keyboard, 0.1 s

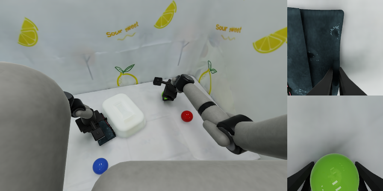R 129 602 581, -27 92 27, 31 -18 93, 59. L -240 604 348, -5 100 -3, -79 -5 -61, 9. Base. Camera 626, 0 72 69, 100 0 0

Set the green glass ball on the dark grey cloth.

R> x41 L> a1 s1 x9
